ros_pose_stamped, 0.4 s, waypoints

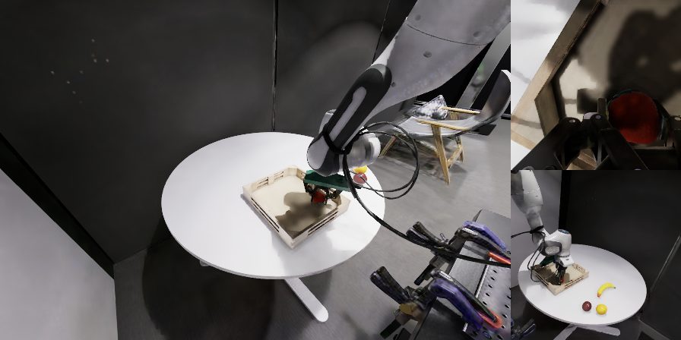R 561 7 24, 1 -1 -100, 85 52 0, 42. Camera 280 487 526, 68 -46 -57, -58 -81 -4
pose: {position: {x: 0.5605, y: 0.0073, z: 0.0236}, orientation: {x: 0.490, y: 0.872, z: -0.001, w: 0.005}}
gripper: {position: 0.0418}

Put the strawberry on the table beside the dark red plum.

pose: {position: {x: 0.5569, y: 0.0082, z: 0.1027}, orientation: {x: 0.490, y: 0.872, z: -0.003, w: -0.001}}
gripper: {position: 0.0023}
